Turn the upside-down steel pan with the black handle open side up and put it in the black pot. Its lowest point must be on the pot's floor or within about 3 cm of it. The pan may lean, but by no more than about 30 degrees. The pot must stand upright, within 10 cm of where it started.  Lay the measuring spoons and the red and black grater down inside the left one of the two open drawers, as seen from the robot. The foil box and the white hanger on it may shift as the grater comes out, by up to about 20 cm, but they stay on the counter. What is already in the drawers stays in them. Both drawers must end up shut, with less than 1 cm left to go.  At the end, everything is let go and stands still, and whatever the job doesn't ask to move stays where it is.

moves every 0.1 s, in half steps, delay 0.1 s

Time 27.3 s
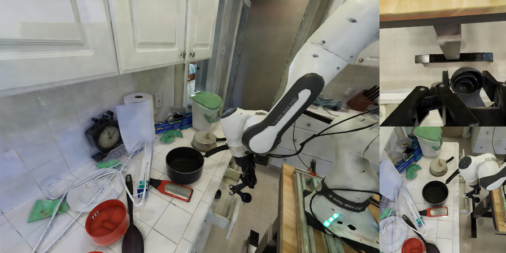C530 R583639364544588485451510413043e617483343

R423604551512496514490
R421590543518494520490
R423582537520492524490
R438582530522490532490
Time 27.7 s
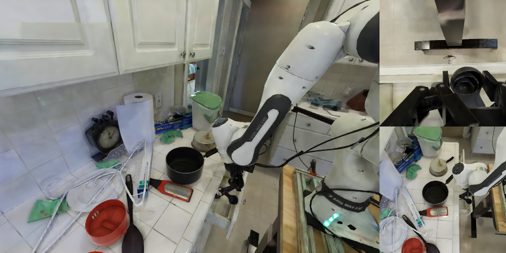C530 R573652370539592492453513413043e601492342

R451586529521488539490
R466588525522486545490
R478588524521486546490
R488588521516488547490
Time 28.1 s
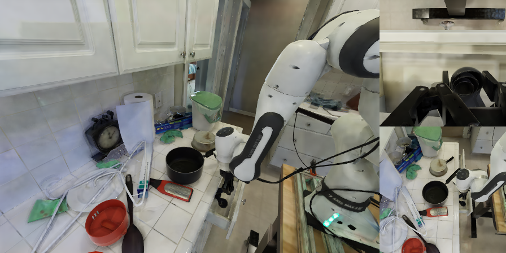C530 R566664373519598505456513411043e593499343

R492586519510490546490
R494588515500494546490
R494588515492498543490
R493578510490500535490
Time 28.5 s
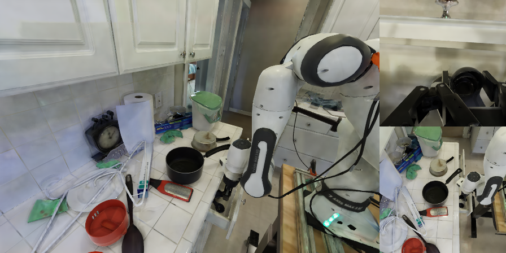C530 R565676374498600507458505410043e587509357

R493568507492500526490
R486544500496500517490
R480524493499498512490
R482510490499498509490
